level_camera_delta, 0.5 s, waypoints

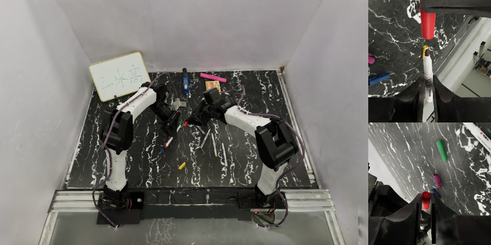R -1 850 519, -58 72 37, 61 69 -38, 13. L -69 848 437, 60 70 -38, 60 -71 -37, 9. Camera 954, -3 86 51, 100 3 0

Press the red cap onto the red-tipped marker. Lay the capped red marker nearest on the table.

R493489510500499500487 L500500500500500500491
